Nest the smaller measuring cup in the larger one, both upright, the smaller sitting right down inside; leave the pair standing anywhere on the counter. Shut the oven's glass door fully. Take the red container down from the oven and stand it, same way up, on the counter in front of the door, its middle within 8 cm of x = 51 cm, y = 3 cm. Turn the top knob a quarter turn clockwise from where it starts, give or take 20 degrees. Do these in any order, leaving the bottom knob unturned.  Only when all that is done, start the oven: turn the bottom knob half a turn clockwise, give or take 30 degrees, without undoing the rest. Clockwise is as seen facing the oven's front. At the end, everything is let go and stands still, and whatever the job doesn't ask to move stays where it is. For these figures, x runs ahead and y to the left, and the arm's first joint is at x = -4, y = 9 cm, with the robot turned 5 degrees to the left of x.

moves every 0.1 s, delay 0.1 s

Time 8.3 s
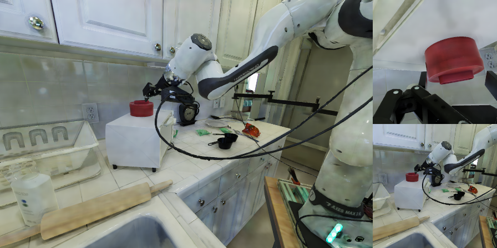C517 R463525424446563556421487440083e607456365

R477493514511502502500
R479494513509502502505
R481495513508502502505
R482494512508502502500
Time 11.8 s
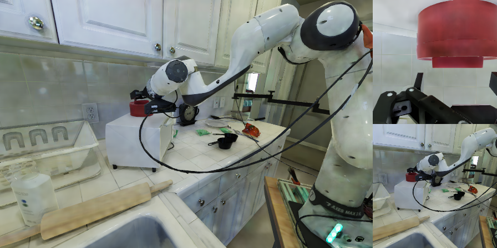C517 R448526438448539576418501443088e593465375

R488507509
R488507508
R489508508
R490507507
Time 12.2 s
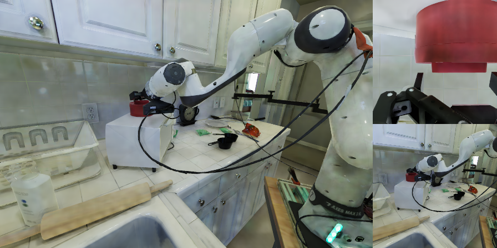C517 R446527440448538576418501443088e591467377

R492505505
R493503504
R494502502
R495502502
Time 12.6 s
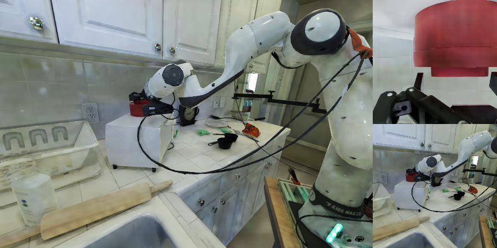C517 R445528441448538576418501443088e590468378

R495502502
R496503502
R497502501
R498501500
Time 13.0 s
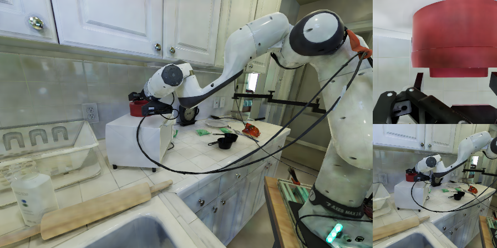C517 R444528441448538576418500443088e589468378

hold
hold
hold
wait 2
R501500500501500500460
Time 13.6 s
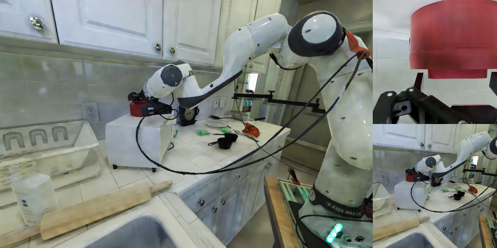C517 R444528441448538576418500443088e589469379

R501500500501500500460
R501500500500500500460
R501501500500501500460
R501501500500501500460
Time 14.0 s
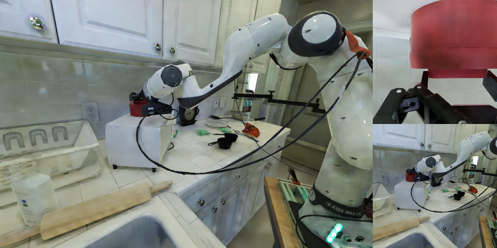C517 R444528441447538576418500443074e589469379

R501501500500501500460
R501501500500501500460
hold
hold
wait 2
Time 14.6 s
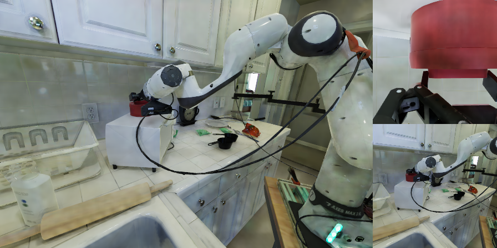C517 R444528441448538576418500443074e589469378

R511490498
R521480496
R535479491499503500490
R549480487499505500490
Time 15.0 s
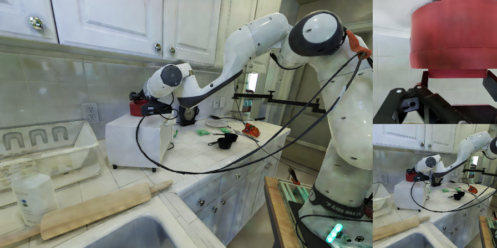C517 R445526441448538577417500444074e591467377

R558484482500506500490
R553489484500505499490
R555492483500506499490
R557493483500506499490
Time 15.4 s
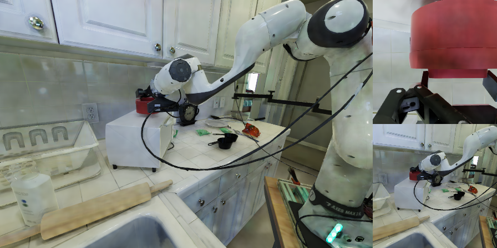C517 R456523437451537579415499448074e598461371

R561494482500507499490
R553494484500506499490
R555493483500506499490
R556492483501507499490
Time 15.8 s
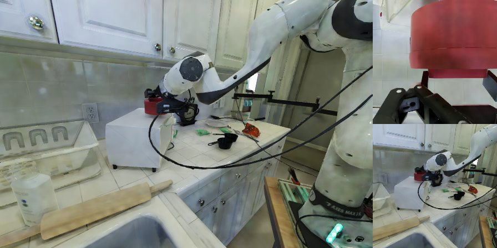C517 R468523434455538581412499452074e605456364

R560492482501507499490
R551493484501506499490
R553493483501506499490
R555493483501506499490
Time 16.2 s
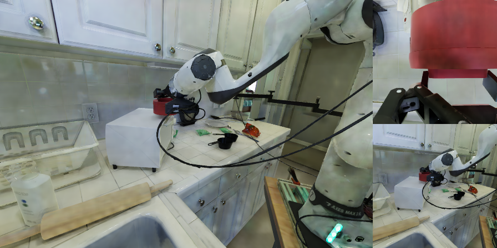C517 R480521430460538583410499457074e613453356

R559494482501507499490
R550494484501506499490
R552493483502506499490
R553493483502506499490
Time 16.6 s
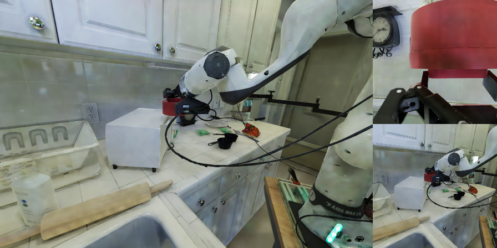C517 R492521426464539585408499462074e622452347

R557494481501507499490e544502461
R549494484502506499490e538502467
R548503483502506498490
R547512484501507498490
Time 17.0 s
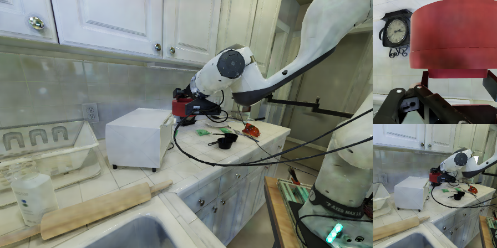C517 R503520422469538587405499468074e630452340

R547520484501508498490
R535530488501508499490
R522537491501507499490
R511544494501507499490
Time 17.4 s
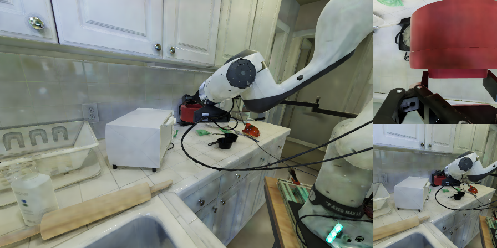C517 R513528419477538589403499475074e633452338

R503537497501505499490
R497539499501504499490
R494542502501504499490
R493546503501505499490
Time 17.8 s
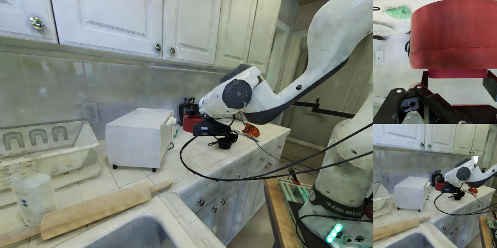C517 R516539418482538591402499481074e627452341

R492538503500504499490
R489539503500503499490
R487540503500504499490
R487545503501504499490
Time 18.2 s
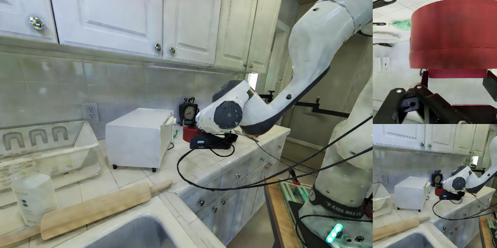C517 R516551418487538592401499486074e617452349

R487538502500503499490
R487541502499503499490
R488539502499503499490
R488536501500503500490
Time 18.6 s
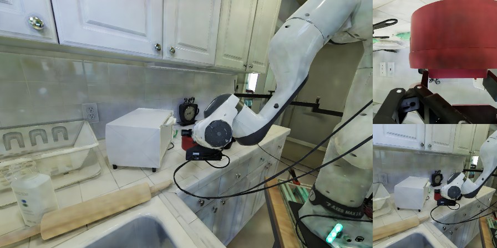C517 R515563419491538592400500490074e607455357

R489533500
R489528499
R490523498
R492517498
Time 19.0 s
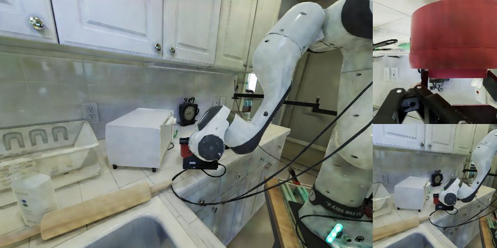C517 R514573419493538592400500492074e599458363

R493513498
R493510499
R493509499
R494508500
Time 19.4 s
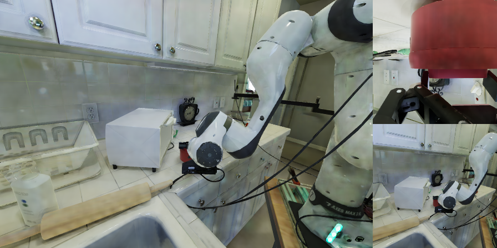C517 R513577419493538592400499493074e596461366

R494509500
R494506500
R494504500
R495502500
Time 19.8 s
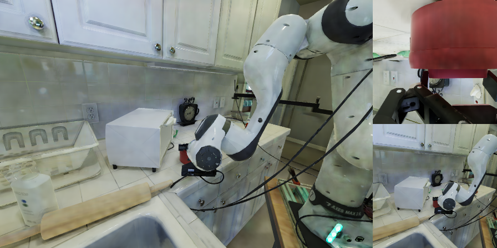C517 R513578419493537592400500493074e594462367

R495502500
R495502500
R495502500
R496503499
R497503499
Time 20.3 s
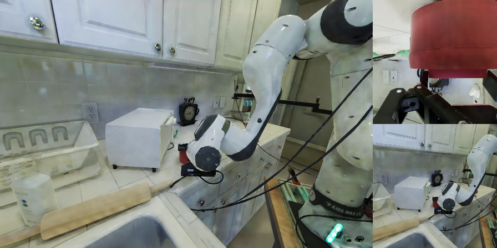C517 R512578419493537593400499492074e594462368

R498503499
R499503499
R499503499
R499503499
R500503499
R500503499
R500503499
R500503499
R500503499
R500502499
R500502499499500499514
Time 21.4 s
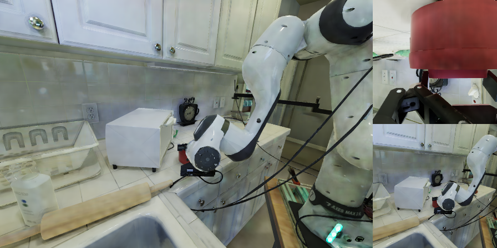C517 R512578419492537593400500492074e593462368

R500502499499501500514
R500502499499501500514
R501499500500501500508
R501494502
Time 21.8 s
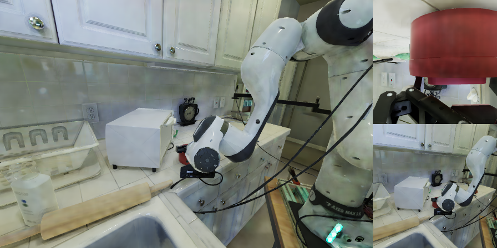C517 R511580418492539592400500492088e593463369

R502494501
R503494501
R503494501
R503494501
R503494501
R503494501
R503480497
R503466494
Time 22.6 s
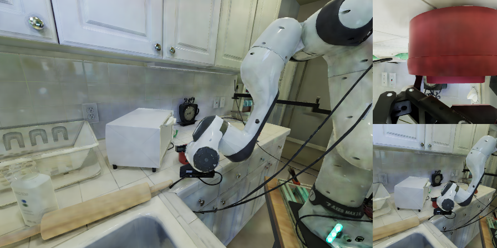C517 R511579419493538592400500492088e594462368

R507461502495496495494
R512462511490492490494
R518471524485489486489
R525479533484487484494
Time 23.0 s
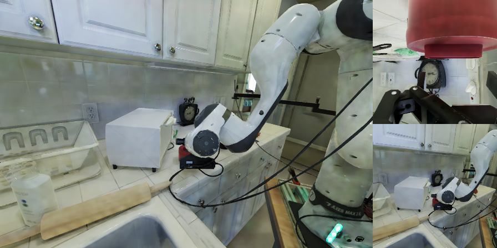C517 R511570421492546588401504489080e602457363

R527486536483486483489
R528491535482486483494
R527495533482485483489
R525496532482485483494
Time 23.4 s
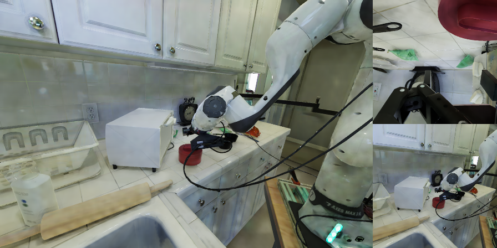C517 R517566433491563577404516476068e613453358

R525498531482484484491
R525501531482483484500
R526502532482482485494
R526504533483481485500
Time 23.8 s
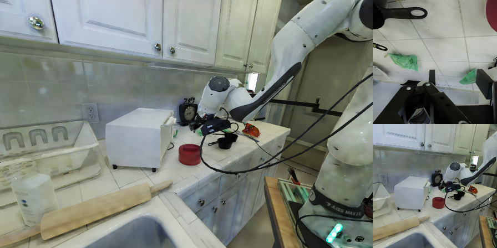C517 R524565443492578562412524459058e618452358

R526506534483480486495
R526507534484479486500
R526510534484478487500
R526513534484478487500
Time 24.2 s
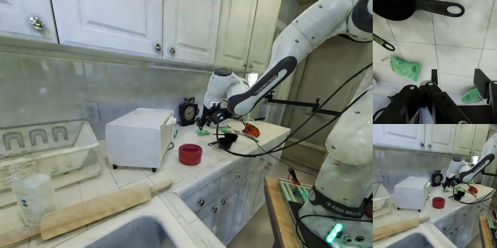C517 R533564453494588547424526440053e619452361

R526517535484477488500
R528520536484477488500
R529523536483477488500
R529524536483477488500
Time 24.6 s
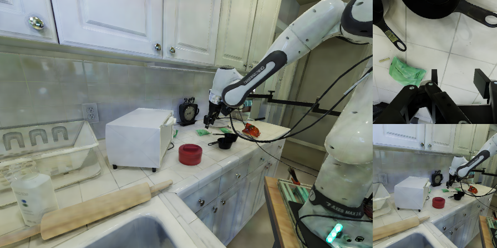C517 R542566463494594532441523423053e619453366

R529524536483476488500
R529524536483476488500
R519520526487483491500
R517519525488484492500
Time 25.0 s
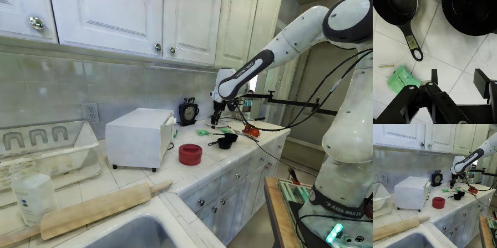C517 R552569473499598518460516410053e617455374

R515519522488485493500
R516518521488485493500
R512516517490489495500
R511515516491491495500
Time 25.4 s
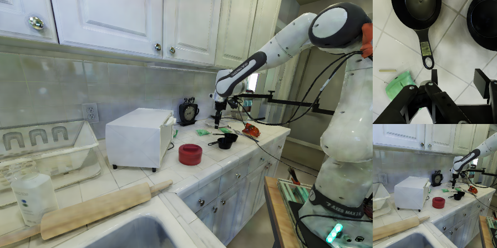C517 R556572478503600510473510404053e615458380

R510515513492492496500
R509514512493492496500
R509513511493493496500
R509513510493494496500
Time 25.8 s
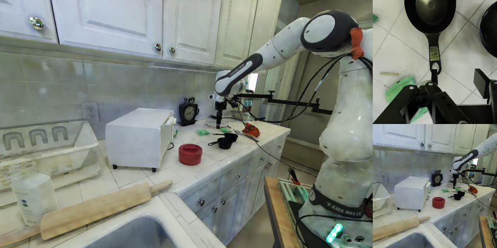C517 R559573481505600505480506402053e615460385

R509513510494494496500
R509513510494494497500
R509513510494494497500
R508512507495496497500
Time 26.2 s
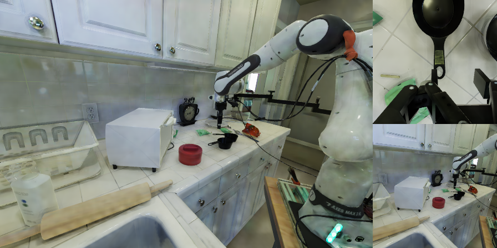C517 R560574483507600502484503401053e614461387

R506511505496497497500
R504510503497498498500
R503510502497498498500
R504510502497498498500
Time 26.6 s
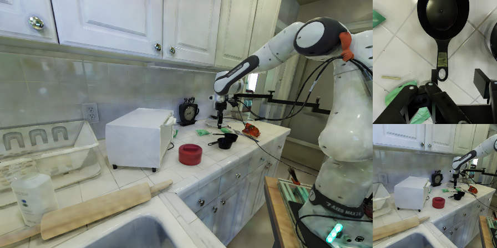C517 R561574484507600501485502401053e614462389

R504510501497498498500
R503509502498499498500
R502506502
R502503502
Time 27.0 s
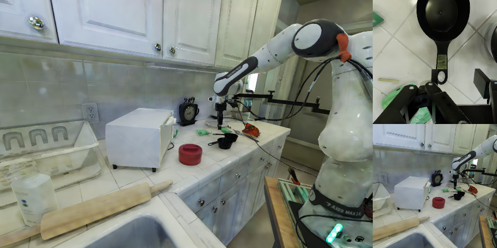C517 R561577484508600498486500401053e613463390

R502500502
R502498501
R502498500
R501498500
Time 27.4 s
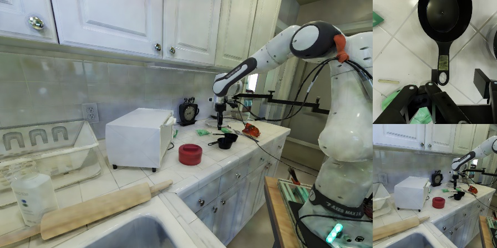C517 R562577485509600498487499401053e613464391

R501499499
hold
hold
R500499498
